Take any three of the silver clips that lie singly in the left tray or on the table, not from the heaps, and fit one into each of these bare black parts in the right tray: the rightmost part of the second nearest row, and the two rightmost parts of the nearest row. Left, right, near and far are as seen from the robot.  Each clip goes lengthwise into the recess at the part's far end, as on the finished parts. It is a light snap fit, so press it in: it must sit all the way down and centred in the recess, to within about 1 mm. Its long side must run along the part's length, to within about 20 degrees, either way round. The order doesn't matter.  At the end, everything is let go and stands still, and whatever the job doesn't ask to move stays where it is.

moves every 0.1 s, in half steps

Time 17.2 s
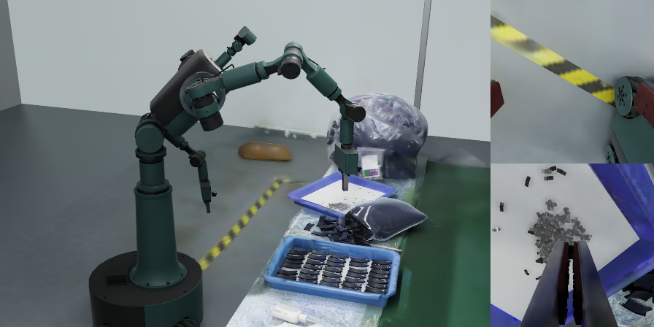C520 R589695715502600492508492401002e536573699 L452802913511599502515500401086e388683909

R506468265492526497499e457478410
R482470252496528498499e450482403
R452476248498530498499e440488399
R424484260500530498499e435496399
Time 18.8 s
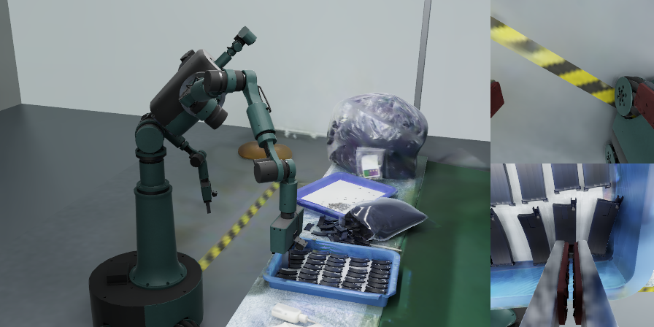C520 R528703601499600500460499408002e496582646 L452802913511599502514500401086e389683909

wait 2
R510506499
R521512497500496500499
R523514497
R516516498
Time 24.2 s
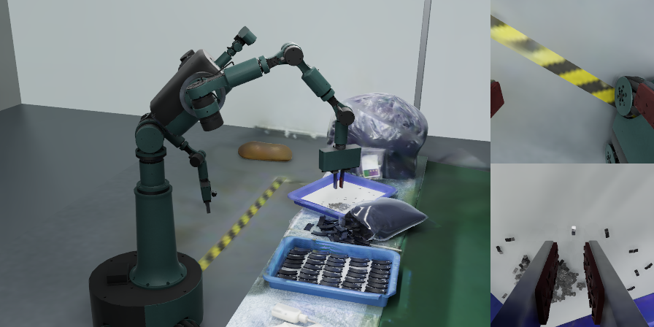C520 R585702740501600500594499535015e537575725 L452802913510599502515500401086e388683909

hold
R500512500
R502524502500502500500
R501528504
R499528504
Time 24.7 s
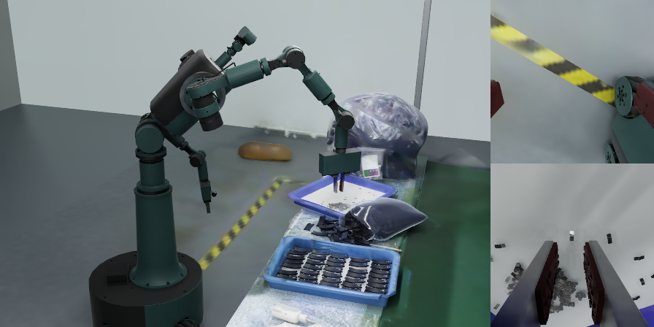C520 R585706741501600500594499535015e539578726 L452802913510599502515500401086e388683909

R499528504500502500500
R500516502
R500516500
R500524498
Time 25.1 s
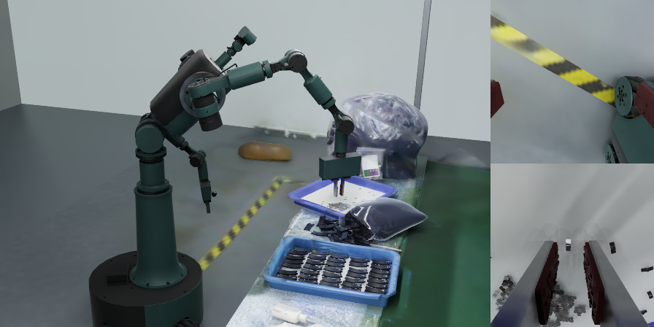C520 R586710741502600500594499534015e540581726 L452802913511599502515500401086e388683909

R498516500
R498512500
R500514500
R500508500500500500484
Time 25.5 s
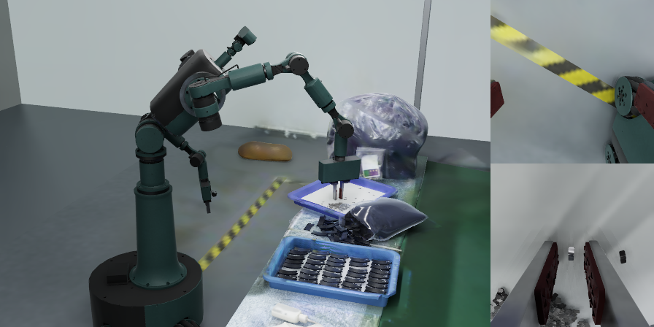C520 R585713741501600500594499534009e541583726 L452802913511599502515500401086e388683909

R500502500500500500484
R502500500
hold
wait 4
R500494500
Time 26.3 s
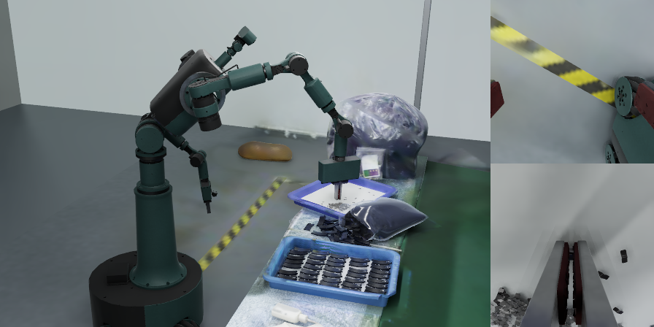C520 R585713741501600500594499534002e541583726 L452802913511599502514500401086e389683909

R500486500
R500478500
R500474500
R500472500
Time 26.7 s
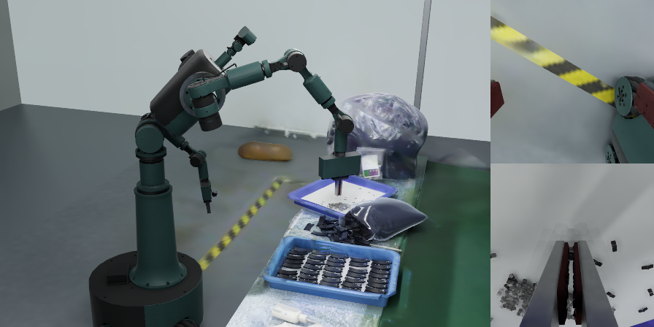C520 R585708741501600500594499534002e539580726 L452802913511599502514500401086e389683909

R500472500
R500474500
R500476500
R500486500
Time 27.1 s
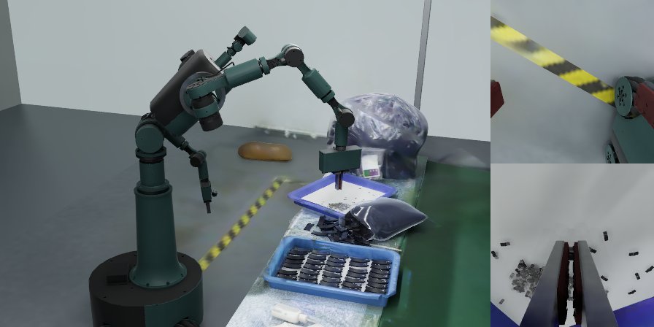C520 R586703741502600500594498534002e537576726 L452802913511599502514500401086e389683909

hold
hold
hold
R506498487498506500498e501500496
R523488448498520498498e501496478
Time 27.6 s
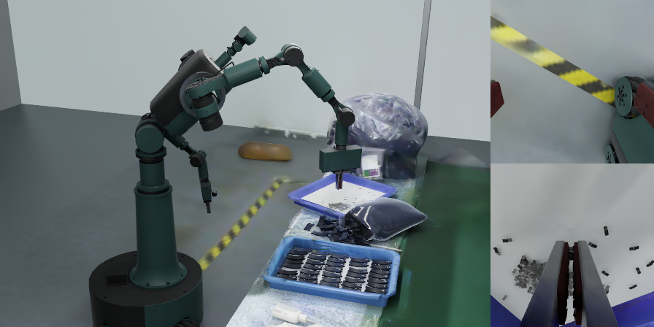C520 R587702738502600499595499530002e537575724 L452802913511599502514500401086e389683909

R539472396497540494498e498488451
R550460343495558489498e494482425
R546452302498572488498e488480406
R526446267498586488498e478480388
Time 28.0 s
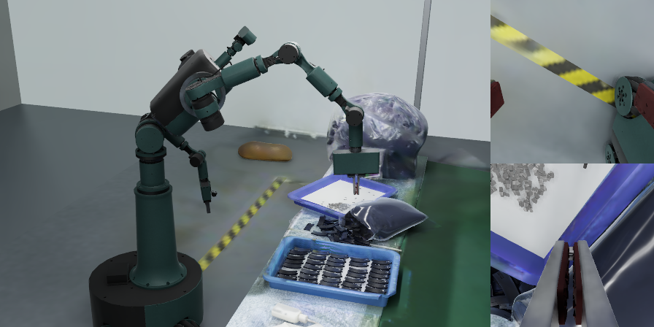C520 R596693702508600494598491483002e535572708 L452802913511599502515500401086e388683909

R499448242500596488498e468484375
R465456229502602488498e455490367
R426472230505606491498e443500363
R390490244507608491498e431510364
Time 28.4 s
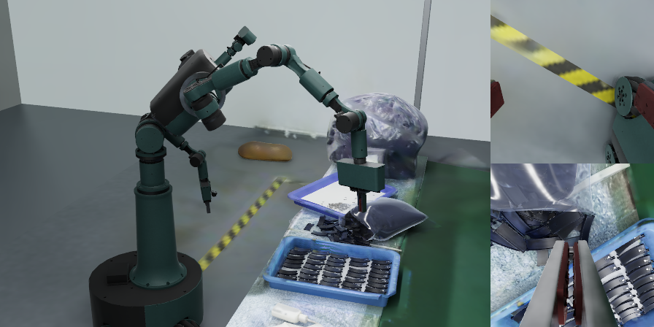C520 R586684645510599489555485418002e525571680 L452802913511599502515500401086e388683909

R359510268509606493498e422520371
R342530306512600498498e421530381
R333548345514592500498e421540395
R336560382514582502498e425544412
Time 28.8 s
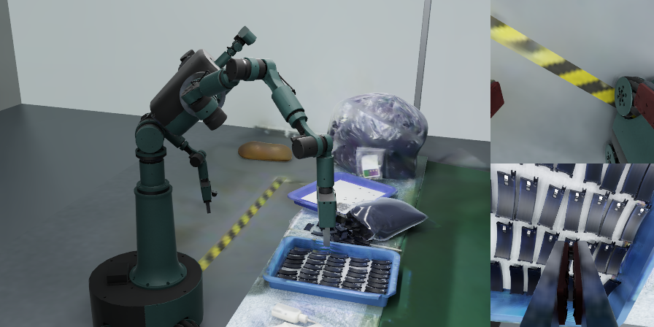C520 R552692605504600493484493401002e508577656 L452802913511599502514500401086e388683909

R351562416512570504498e433546429
R374558446511556505499e444542447
R407546468510540503499e458534463
R447528485506522503499e476520479
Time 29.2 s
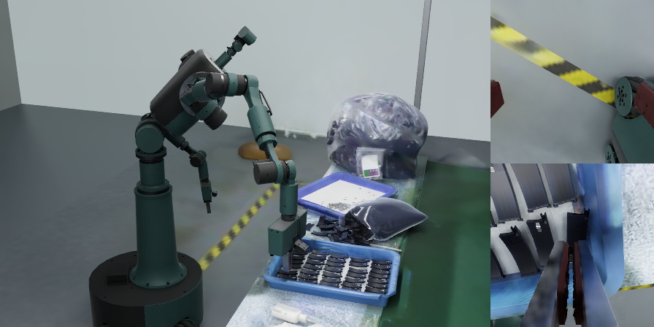C520 R527702594499600500449499414002e497585645 L453802913511599502514500401086e389683909

R480512496502508502498e493508493
hold
hold
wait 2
R511506495
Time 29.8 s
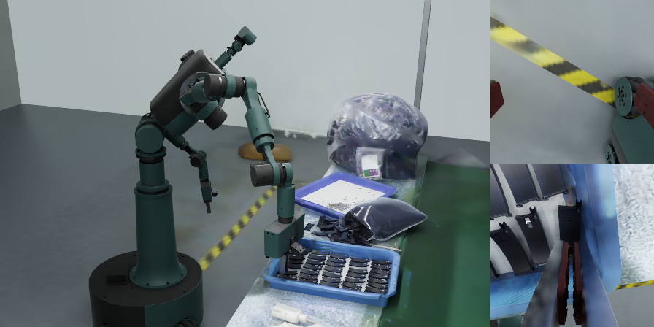C520 R527703594499600500447499415002e496586644 L453802913511599502514500401086e389683909

R519510490
R522512489500498500498
R513518492
R509522495
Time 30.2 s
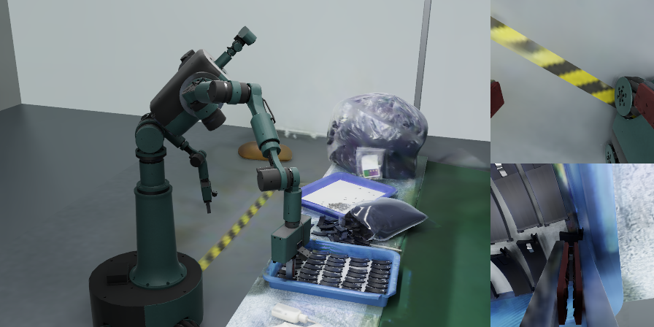C520 R531706592499600500447499415002e500591643 L453802913511599502514500401086e389683909

R502526498
R498528500
R498526500
R498520500
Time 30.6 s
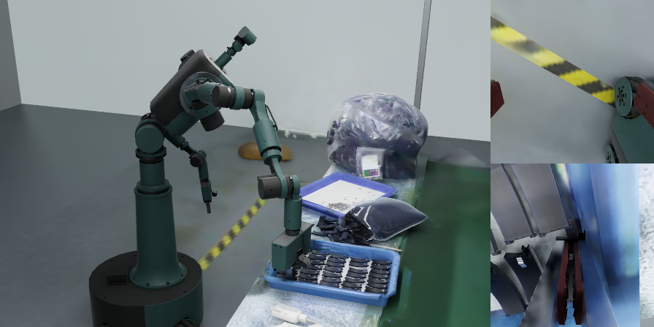C520 R531711592499600500447499415002e502594643 L453802913511599502514500401086e389683909

R498516500
R500508500500498500514
R500502500500498500506
hold
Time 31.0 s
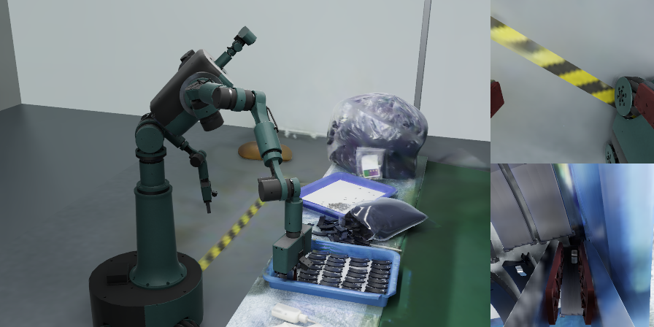C520 R532713592500600500448500415007e502595643 L453802913511599502514500401086e389683909

hold
hold
hold
hold
R500488500
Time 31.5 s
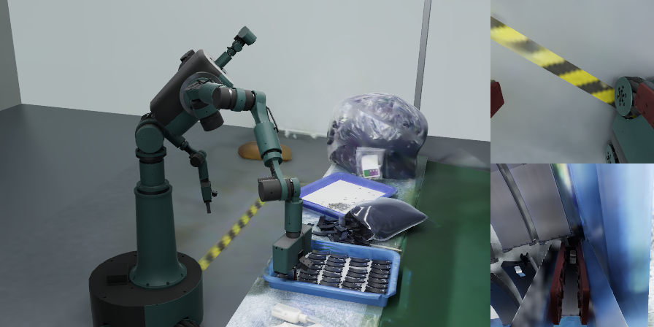C520 R531712592499600500448500415006e502595643 L452802913511599502514500401086e389683909

R500478500
R500474500500502500510
R502472500500500500510
R504472501
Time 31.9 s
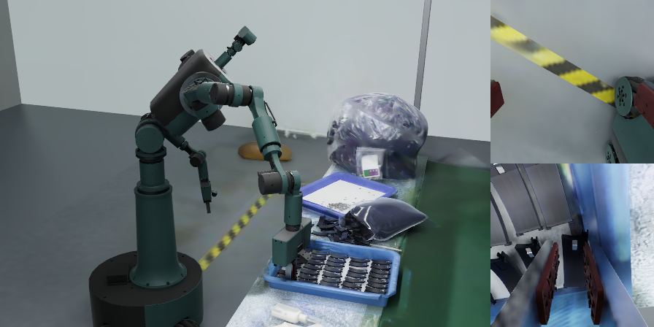C520 R531707592499600500448500414015e500592643 L452802913511599502515500401086e388683909

R500472500
R502472500
R502484500
R502496500
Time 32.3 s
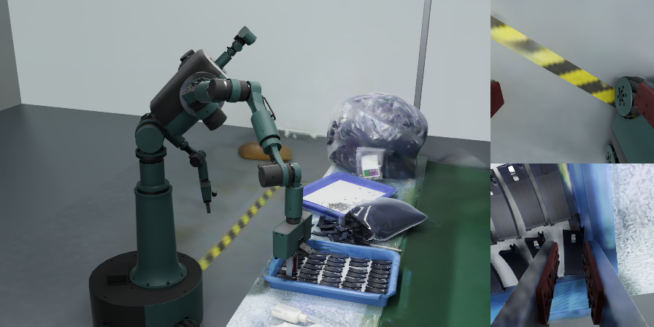C520 R531703592499600500449499414015e499589644 L452802913511599502515500401086e388683909

hold
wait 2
R510494501e504496502
R541480509496494498500e518488514
R582460521490484497500e540474533
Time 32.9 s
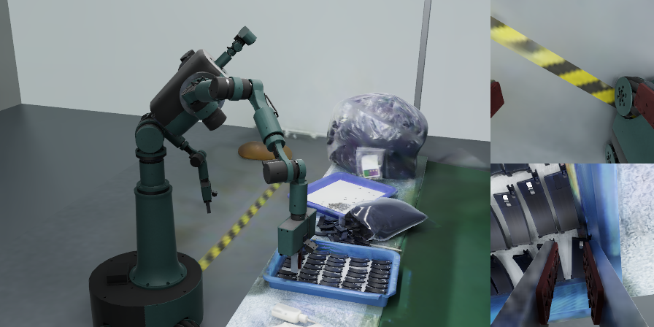C520 R537699593500600498451498413015e502587647 L453802913511599502514500401086e389683909

R618444539488478497500e560468550
R651438567489470495500e576466568
R671440602488464497500e586468585
R684448640488458497500e592472604
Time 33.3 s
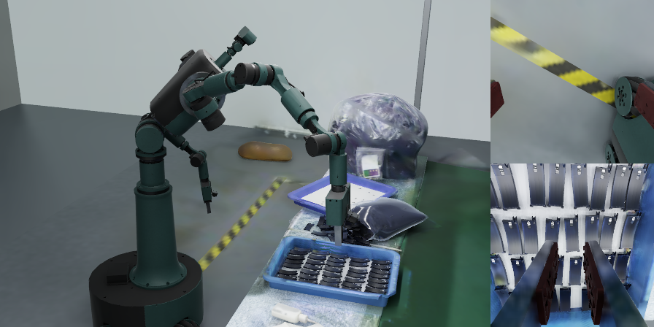C520 R570686610505599489473491404015e518580662 L453802913511599502514500401086e389683909

R679466679490454499500e592482620
R666484718494450501500e588492634
R644506752498448502500e579504643
R609528772501450504500e565514645
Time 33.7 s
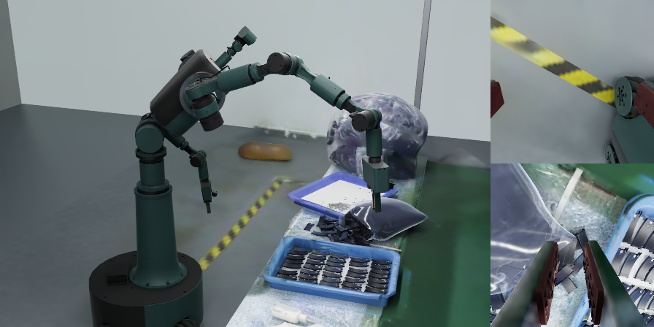C520 R603685659509599489509488401015e535579690 L453802913511599502514500401086e389683909

R572546781503450506500e551524643
R534558776505454509500e537530638
R500562758507458511500e522534626
R477558727507462511500e512532608
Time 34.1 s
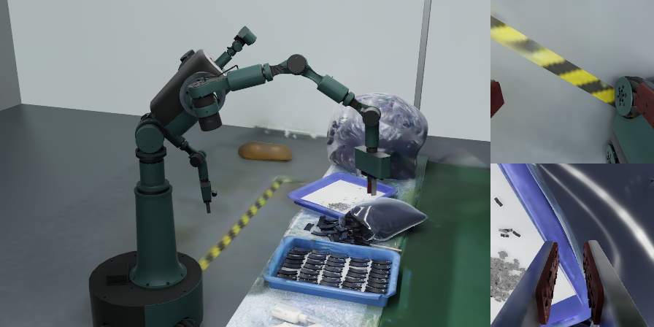C520 R608696716505600495542494409015e542585718 L452802913511599502514500401086e388683909

R464550685507470511500e503528587
R464536635505478509500e500520564
R476522576503488504500e497510536
R490508527e498504514
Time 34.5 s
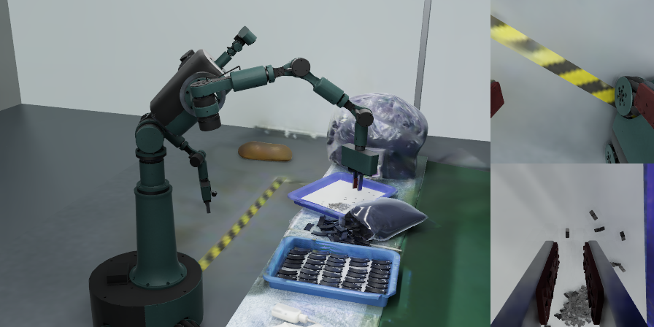C520 R603703741500600499554499416015e543589731 L452802913511599502515500401086e388683909

R497502504
hold
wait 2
R500512500
R498524502
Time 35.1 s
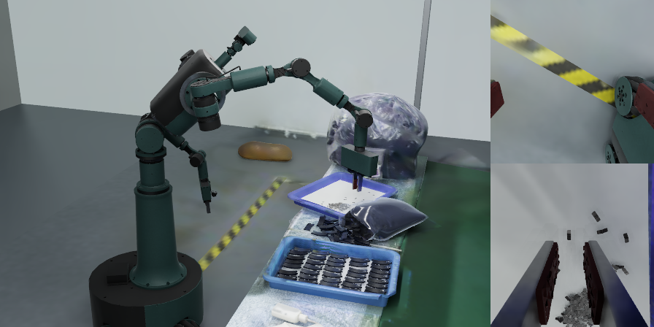C520 R603704741500600499554499416015e543589731 L452802913511599502515500401086e388683909

R498528502
R500526500
R498528500
R498528500
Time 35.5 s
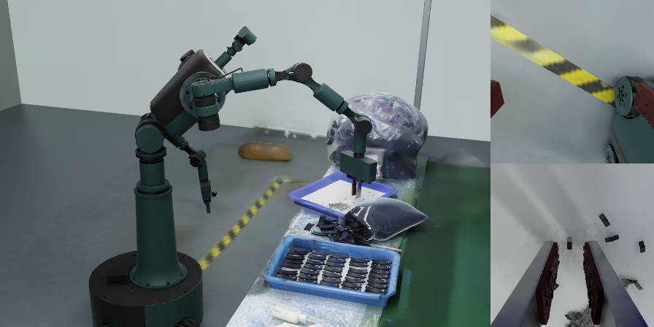C520 R602711741500600499554499416015e544593731 L452802913511599502515500401086e388683909

R500516500
R500510500
R500512500
R500508498500500500485
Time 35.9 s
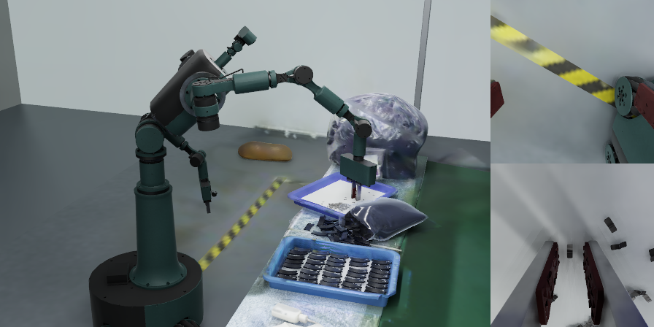C520 R602713741500600499554499416009e545595731 L452802913511599502515500401086e388683909

R500502498500500500485
hold
R498500502
R498496500
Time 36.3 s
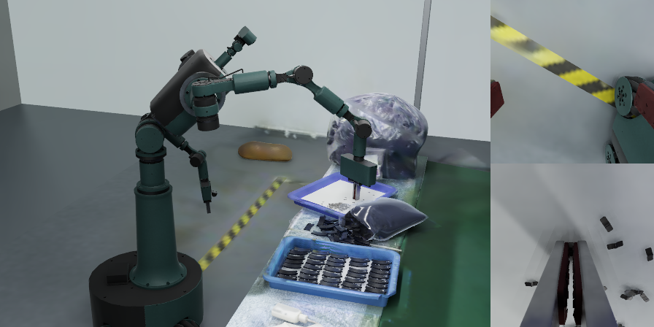C520 R602713741500600499553499415002e545595731 L452802913511599502514500401086e388683909

hold
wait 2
R502492500
R500484500
R500478500
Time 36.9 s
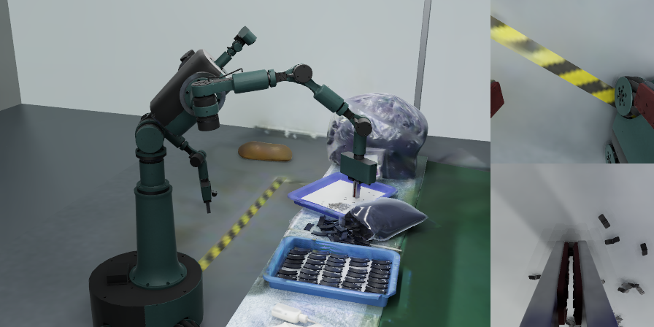C520 R602711741500600499553499415002e544593731 L452802913511599502514500401086e388683909

R500474500
R500472500
R500472500
R500472500
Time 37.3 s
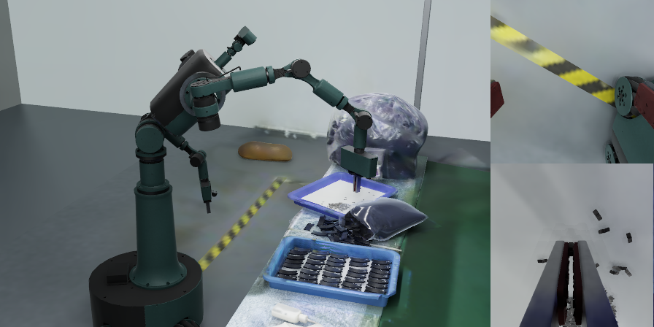C520 R602705741500600499554499416002e543590731 L452802913511599502514500401086e388683909

R500474500
R500474500
R500484500
R500484500
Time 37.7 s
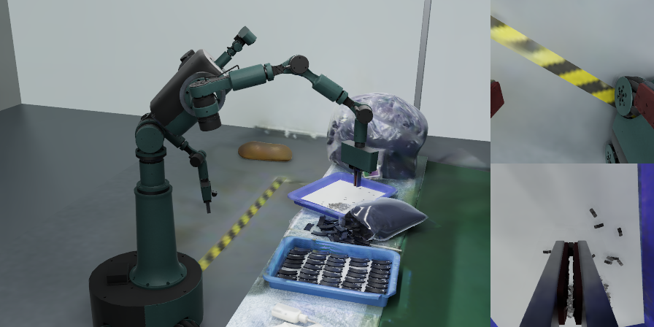C520 R602700741500600499554499416002e541586731 L452802913511599502514500401086e388683909

R500476498
R500472500
R500472500
R502474500
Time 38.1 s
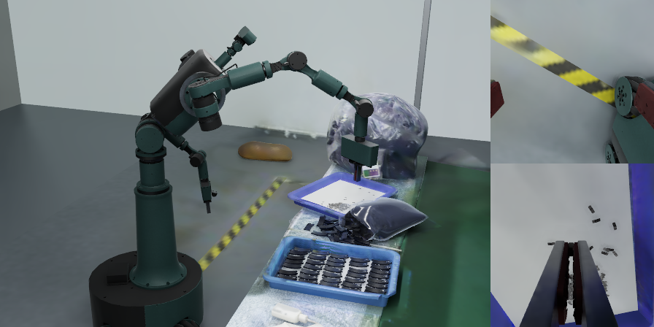C520 R602694741500600499554500416002e540583731 L452802913511599502514500401086e388683909

R500474500
R500472500
R502484498
R500496498
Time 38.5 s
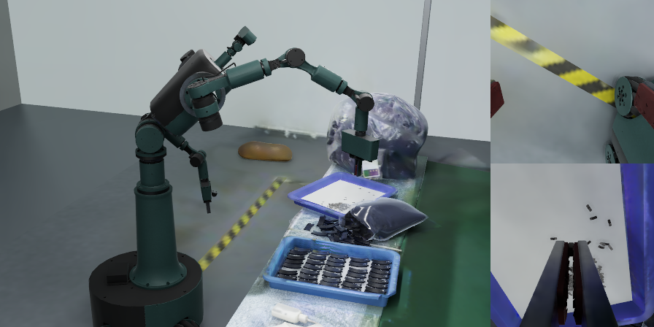C520 R602690741500600499554499416002e539581730 L452802913511599502514500401086e388683909

hold
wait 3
R504500488e501500494
R514496455500508498498e505500474
R526492409501516496498e509498449
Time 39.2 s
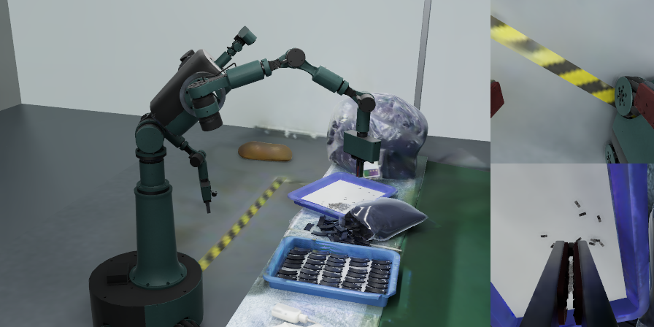C520 R604689734501600499550499414002e540581726 L452802913511599502515500401086e388683909

R532490365501520496498e510500425
R527490324502526496498e507502402
R513492290503530494498e501504383
R492498267501534496498e491506372
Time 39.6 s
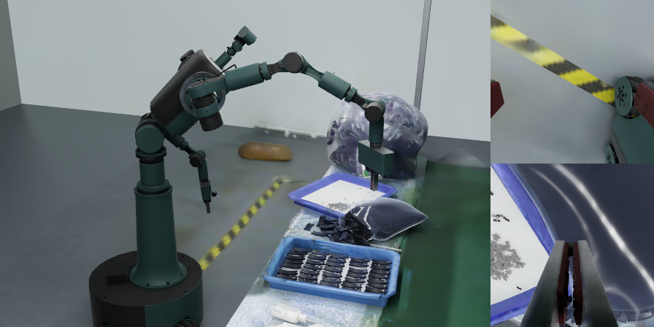C520 R609687695504600500532498405002e540581705 L452802913511599502515500401086e388683909

R466504250500536498498e480512362
R435512241500538498498e464516358
R402520245500540500498e450520360
R375528264500538500498e440524369
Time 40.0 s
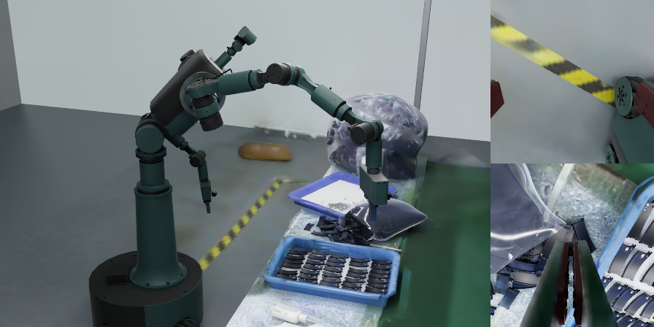C520 R593690640505600498505498400002e532585676 L452802913511599502515500401086e388683909

R353536283502536502498e429528378
R341540310501534504498e426534389
R339542342501530504498e425534408
R348540378503526504498e429532424
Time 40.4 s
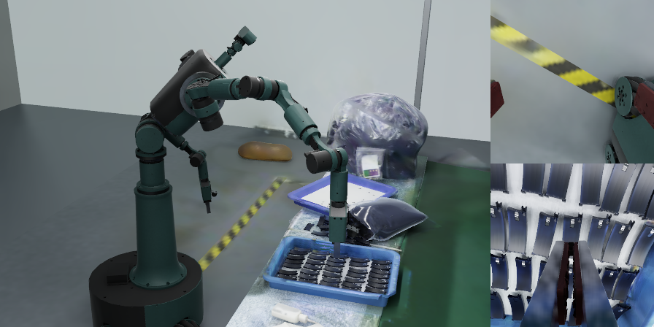C520 R559698602501600498482498402002e517591654 L452802913511599502515500401086e388683909

R370536411503522504498e439528442
R399528439501516504498e453520460
R441516468502508502498e472510478
R479506489e491504493
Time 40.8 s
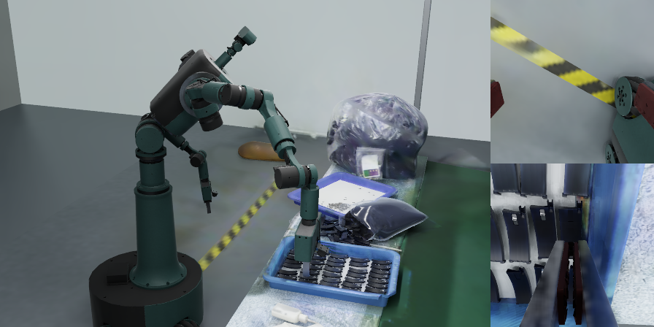C520 R541703590499600500472500404002e508595646 L453802913511599502514500401086e389683909

hold
hold
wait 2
R512508500500498500498
R521514497500496500498
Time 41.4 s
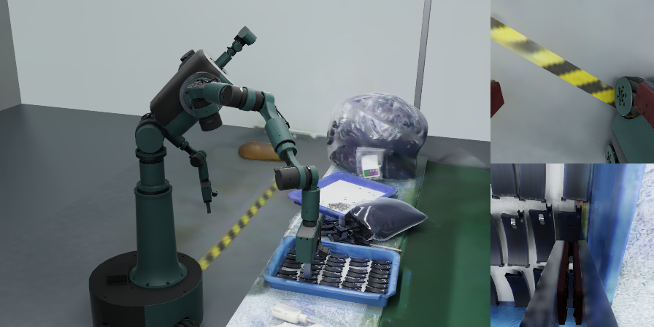C520 R543704590499600500473500404002e509597646 L453802913511599502514500401086e389683909

R515512496
R508514497
R508520499
R502526500
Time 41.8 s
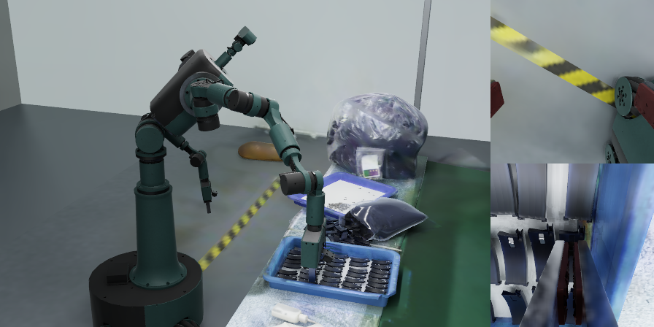C520 R545707590499600500474500403002e512601646 L453802913511599502514500401086e389683909

R498528500
R500526500
R500514500
R498510500
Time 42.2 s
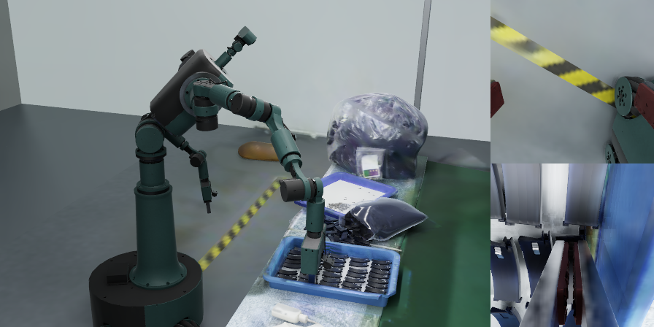C520 R545712590499600500474500404002e513605646 L453802913511599502514500401086e389683909

R500512500
R500508500500498500514
R500502498498498500506
hold
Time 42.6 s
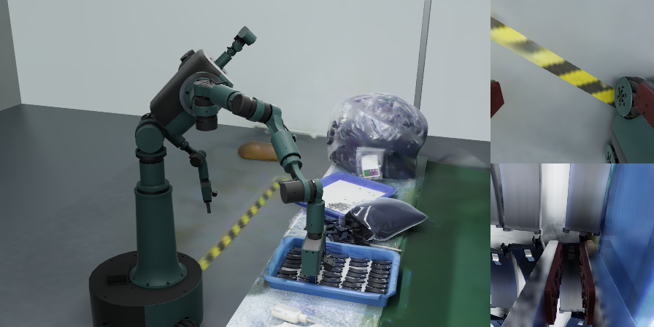C520 R546713590500600500474500403008e514605646 L453802913511599502514500401086e389683909

hold
hold
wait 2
R500490500
R500478500
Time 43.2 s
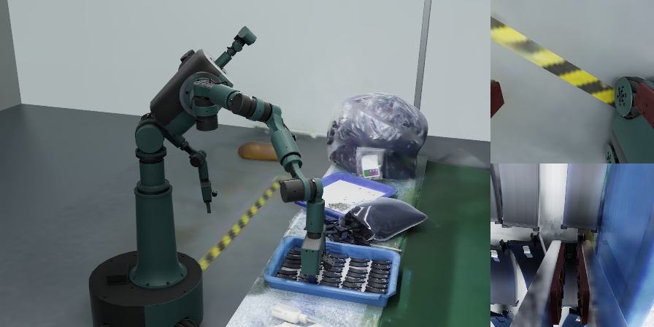C520 R545711589500600499475499403006e513604646 L453802913511599502514500401086e389683909

R500472500500500500510
R502472500500500500510
R502474502
R500474502
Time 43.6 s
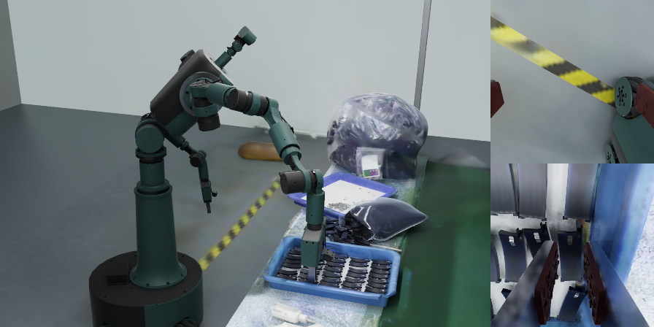C520 R545705589499600499475499403015e511600646 L453802913511599502514500401086e389683909

R500476500
R500488500
hold
hold
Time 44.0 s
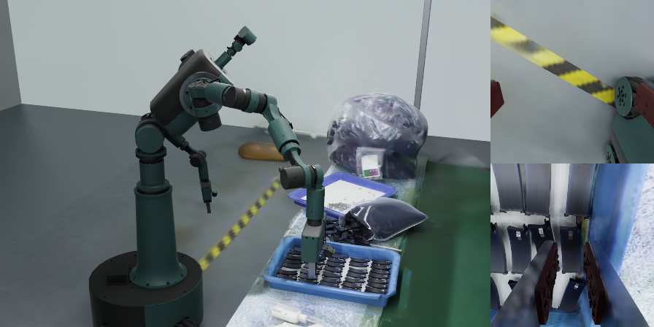C520 R545703589500600499475499403015e510597646 L453802913511599502514500401086e389683909

hold
R501498506e502496502
R499488522502500500500e501476510
R493472537e496452518
R483456538502502500500e487434523
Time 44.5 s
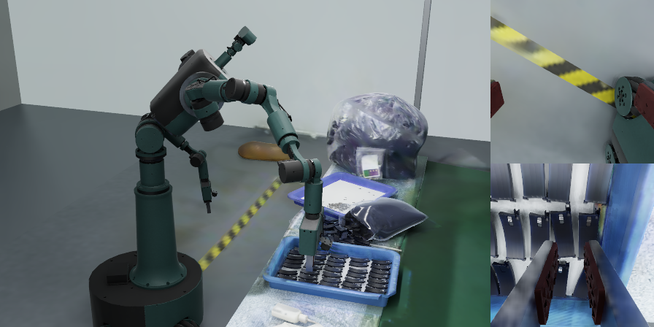C520 R544700594499600500475500403015e510592648 L453802913511599502514500401086e389683909

R478446533500506500500e479430524
R469450518498506500500e473438521
R479466509498504498500e478458513
R494488503e491484505
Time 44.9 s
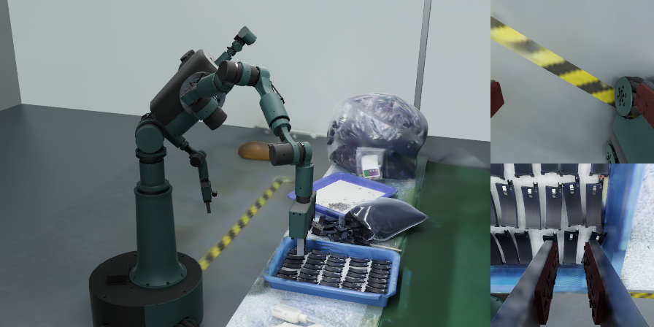C520 R538691599499600500471500404015e505580652 L453802913511599502514500401086e389683909

hold
hold
hold
hold
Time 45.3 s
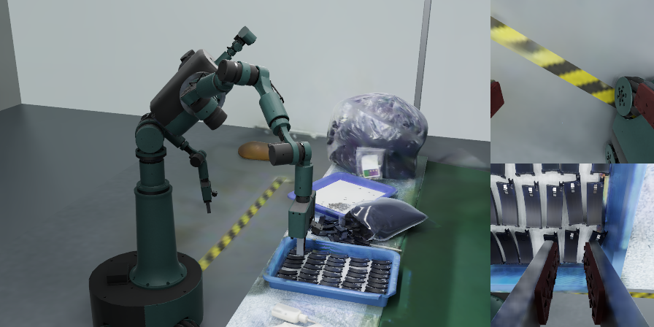C520 R538690599499600500471500404015e505580652 L453802913511599502514500401086e389683909

hold
hold
hold
hold
